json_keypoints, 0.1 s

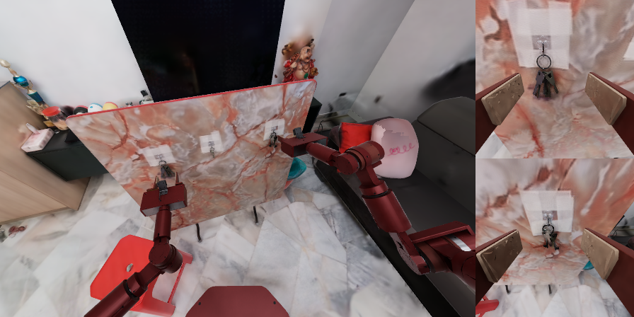R 740 -217 519, 86 27 -42, 30 -95 1, 64. L 593 278 433, 96 24 -12, 24 -97 1, 68. Base. Camera 226 0 975, 65 -1 -76, -1 -100 0
{"right": {"points": [635.9, -249.3, 570.1, 726.8, -176.4, 519.1, 752.5, -256.8, 519.8]}, "left": {"points": [477.8, 249.3, 447.0, 604.1, 235.3, 433.0, 582.6, 321.1, 432.2]}, "base": [0.0, 0.0, 0.000]}

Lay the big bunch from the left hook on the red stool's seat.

{"right": {"points": [635.9, -249.2, 570.0, 726.9, -176.4, 519.1, 752.5, -256.4, 519.9]}, "left": {"points": [475.7, 255.7, 449.8, 602.5, 248.6, 437.1, 577.2, 332.1, 436.7]}}
